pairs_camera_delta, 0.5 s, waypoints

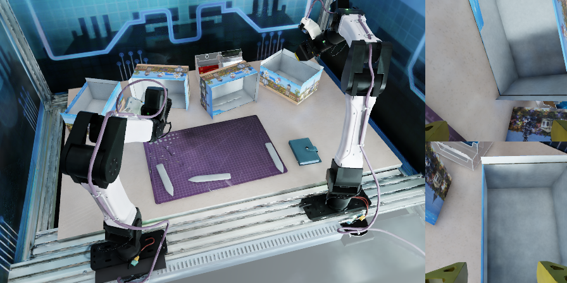R 322 -316 1190, -46 17 87, 71 -51 48, 43. L -180 -97 1081, -11 -27 96, 33 -92 -22, 65. Camera 856, -1 -68 -73

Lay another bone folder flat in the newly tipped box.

R: position x=+0 y=+0 z=+0 grip=+1 | L: position x=+9 y=+69 z=-26 rotation rx=-21.9 ry=+7.0 rz=+17.0 grip=-9
